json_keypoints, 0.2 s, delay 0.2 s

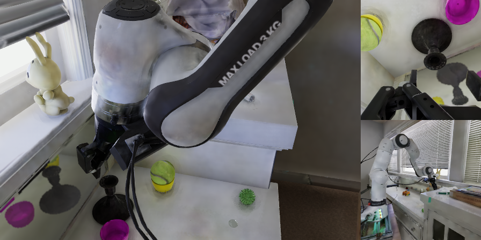R 627 118 153, 33 -9 -94, 25 97 0, 69. Camera 273 451 546, 42 -74 -52, -87 -49 0
{"arm": {"points": [587.2, 128.4, 265.7, 615.8, 74.8, 153.0, 637.8, 161.4, 152.9]}}

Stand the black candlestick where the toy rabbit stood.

{"arm": {"points": [602.5, 123.8, 215.5, 630.5, 70.0, 102.7, 652.8, 156.9, 102.5]}}
